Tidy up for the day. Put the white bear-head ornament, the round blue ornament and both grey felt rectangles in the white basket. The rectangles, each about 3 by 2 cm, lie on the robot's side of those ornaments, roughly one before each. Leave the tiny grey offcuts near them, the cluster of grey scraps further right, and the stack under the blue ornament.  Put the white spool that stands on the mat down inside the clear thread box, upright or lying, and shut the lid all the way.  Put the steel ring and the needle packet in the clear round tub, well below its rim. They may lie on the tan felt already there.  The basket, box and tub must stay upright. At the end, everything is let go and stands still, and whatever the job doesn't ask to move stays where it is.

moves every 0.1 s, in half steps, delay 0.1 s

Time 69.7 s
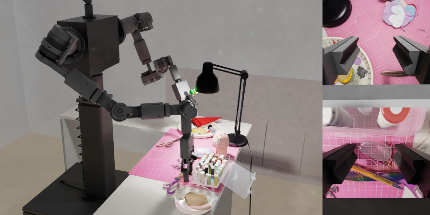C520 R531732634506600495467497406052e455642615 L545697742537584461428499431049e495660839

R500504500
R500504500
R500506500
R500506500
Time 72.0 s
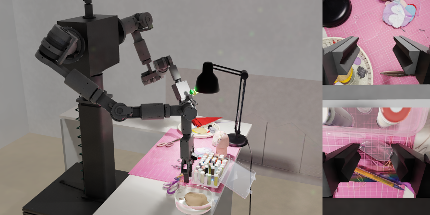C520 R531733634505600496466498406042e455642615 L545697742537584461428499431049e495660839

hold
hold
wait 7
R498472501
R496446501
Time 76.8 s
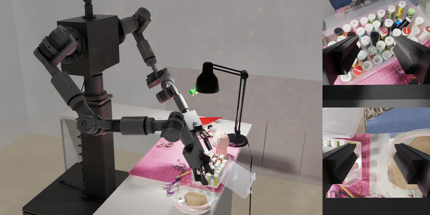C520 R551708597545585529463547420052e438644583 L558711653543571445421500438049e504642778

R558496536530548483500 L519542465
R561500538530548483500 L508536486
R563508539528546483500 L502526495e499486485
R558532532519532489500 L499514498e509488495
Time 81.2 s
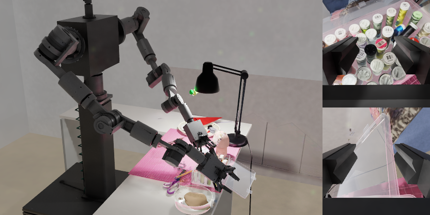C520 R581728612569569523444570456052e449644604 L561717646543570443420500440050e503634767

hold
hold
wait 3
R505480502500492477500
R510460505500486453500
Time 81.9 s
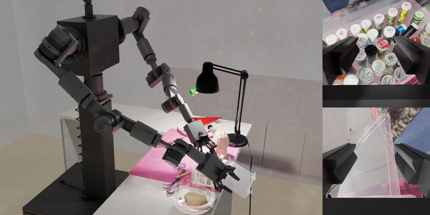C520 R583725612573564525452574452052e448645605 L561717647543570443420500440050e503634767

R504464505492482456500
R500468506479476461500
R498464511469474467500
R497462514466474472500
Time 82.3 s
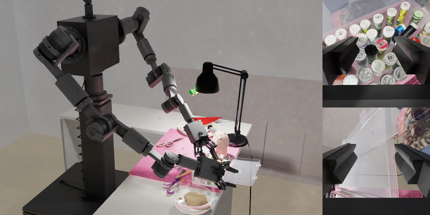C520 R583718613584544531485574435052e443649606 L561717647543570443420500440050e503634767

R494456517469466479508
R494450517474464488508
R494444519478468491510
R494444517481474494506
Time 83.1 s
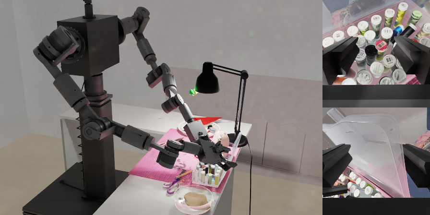C520 R578696622575543550529546416064e440649599 L561717647543570443420500440050e503634767

R476484515486484492500
R493498505
hold
hold
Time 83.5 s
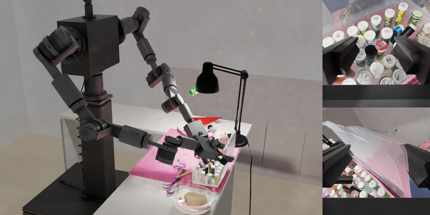C520 R575694624573543552537540416064e437651597 L561717647543570443420500440050e503634768

hold
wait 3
R489494506497500499500 L493470509
R480488514497498497500 L486438514
R474490516495496498500 L459444551
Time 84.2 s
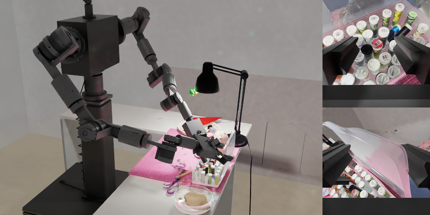C520 R573692625574543552538538415064e435652597 L558711648543571444421499439050e506637773

R474490516495498498500 L430456581
R472494517492498496500 L419474600e523550602
R469498515492498496500 L417476599e514540591
R469502515492498496500 L418478596
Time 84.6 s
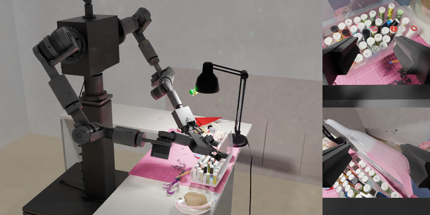C520 R567691628574544551540532414064e428655597 L542703666543571443421499439050e510646790

R469506515490498497500 L419476593
R464512517487500498500 L435482573
R460516519484500497500 L452488554
R458522520483500500500 L476496528
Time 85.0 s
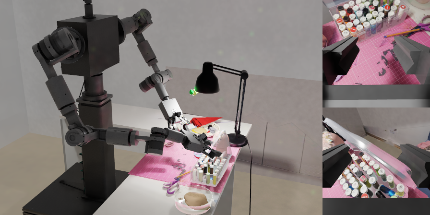C520 R560693632574547547541524412064e420659598 L528698681543571443421499439050e507652802

R458526520482500502500 L495502508
R460528523483502506500
R462530524486506507500
R466534523488508509500 Le511494500
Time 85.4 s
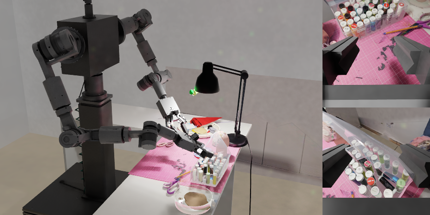C520 R552698636573555539538515409064e412662601 L527698682543571444421499439050e507653803

R468540522493510509500 Le513494500
R475542520495510508500
R478546521495512508500
R483546519496512508500
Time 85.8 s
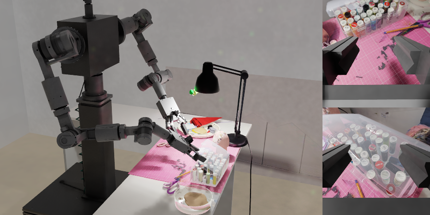C520 R546707640573562530529513405064e408664607 L527699683543571444421499439050e507652803

R485548518496510508500
R493528511499506503500
R498508505
hold
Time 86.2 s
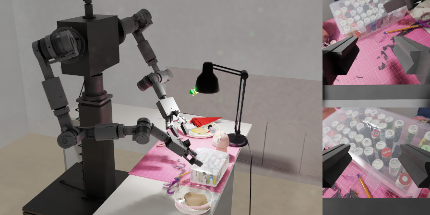C520 R544713643572564526524512404064e406665613 L527699683543571444421499439050e508652803

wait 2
R500502500
R500504500
hold
R500504500
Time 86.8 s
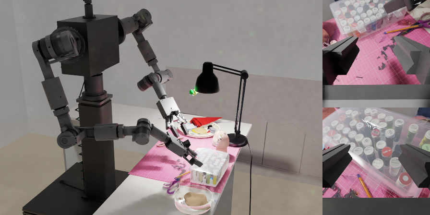C520 R544713643572564526524513404064e406665613 L527699683543571444421499439050e508652803

R500506500
R500504500
R500504500
R500506500
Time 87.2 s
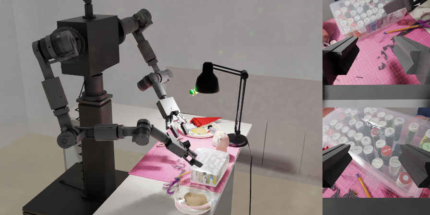C520 R544714643572564526524513404064e406665613 L527699683543571444421499439050e508652803

R500504500
R500504500
R500504500
R499506498
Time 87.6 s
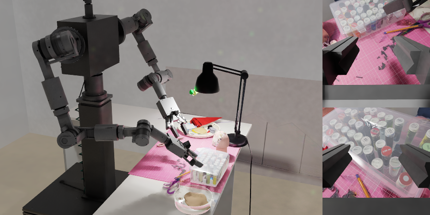C520 R545714643573563526524512404065e406665613 L527699683543571444421499439050e508652803

R500504500
hold
R500500500
hold
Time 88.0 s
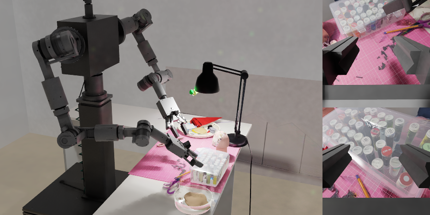C520 R545714643573563527525512404065e406665613 L527699683543571444421499439050e508652803

hold
hold
R489476493
R483450487
R460436472
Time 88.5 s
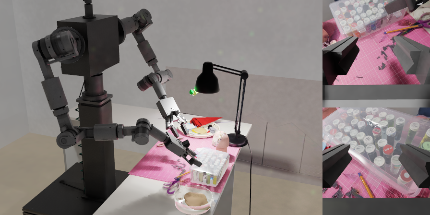C520 R543710642572564527524513404065e403665611 L527699683543571444421499439050e508652803

R441430460
R426440450
R421448448
R435462456
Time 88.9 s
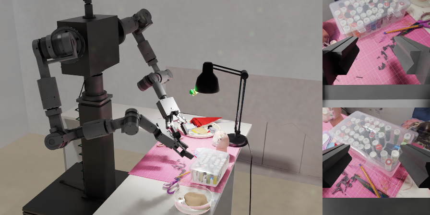C520 R529697633572564527524512404065e395665604 L527699683543571444421499439050e508652803

R450470467
R472486482
R493496494
hold
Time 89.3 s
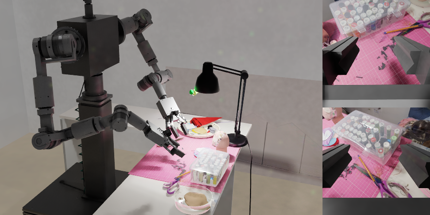C520 R522693628572564526524512404065e388664599 L527699683543571444421499439050e508652803

hold
hold
hold
hold
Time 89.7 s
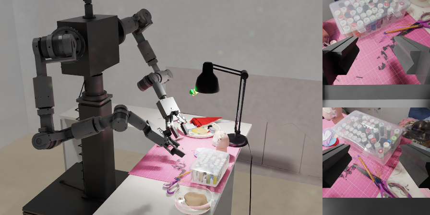C520 R522693628572564526524512404065e388664599 L527699683543571444421499439050e508652803

hold
hold
hold
hold
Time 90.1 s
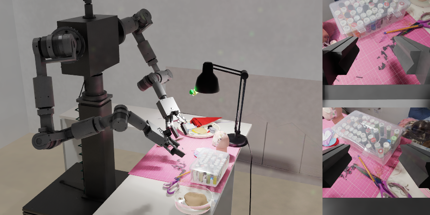C520 R522693628572564526524512404065e388664599 L527699683543571444421499439050e508652803

hold
hold
hold
hold
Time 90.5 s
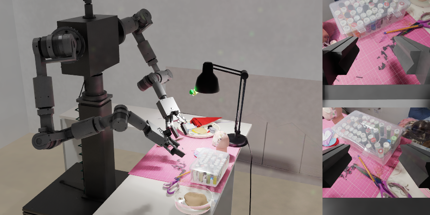C520 R522693628572564526524512404065e388664599 L527699683543571444421499439050e508652803

done
